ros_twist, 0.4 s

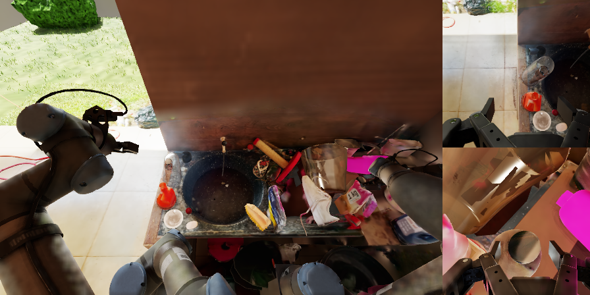R 424 -712 102, 41 34 -85, 64 -77 0, 70. L 371 356 420, 48 2 -87, 0 -100 -2, 88. Camera -42 -2 911, 66 1 -75, 0 -100 -1

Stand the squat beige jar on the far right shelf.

right_twist: {linear: {x: 0.001, y: -0.001, z: -0.001}, angular: {x: 0.00, y: -0.01, z: 0.00}}
right_gripper: {position: 0.028}
left_twist: {linear: {x: 0.000, y: 0.000, z: 0.000}, angular: {x: 0.00, y: 0.00, z: 0.00}}
left_gripper: {position: 0.088}
